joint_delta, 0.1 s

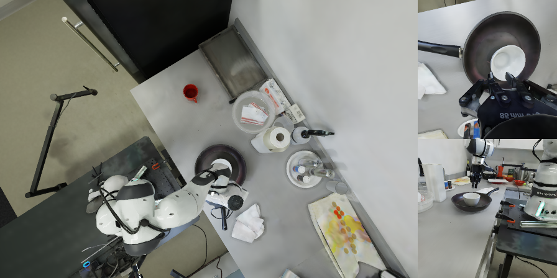R joints -20 15 -6 -139 25 152 -33, 443 -196 134, 8 17 -98, 27 94 19, 40. Camera 424 -24 1433, 5 5 -100, 84 -55 1

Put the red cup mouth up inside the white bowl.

R563454494455458503647501
